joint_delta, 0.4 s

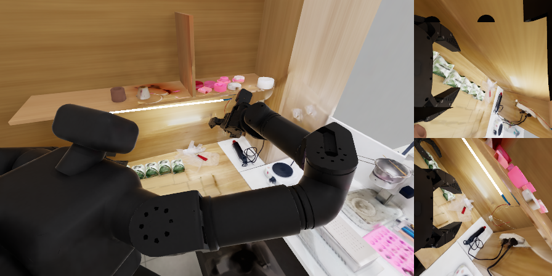R joints -120 -62 113 -110 -144 25 -26, 560 -125 305, 55 50 -67, 26 -87 -43, 89. L joints 29 16 37 -150 14 64 -38, 372 333 117, 77 -24 -59, -27 -96 3, 108. Camera -157 -373 799, 74 33 -58, 41 -91 0

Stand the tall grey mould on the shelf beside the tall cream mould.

R629670469461446364350501
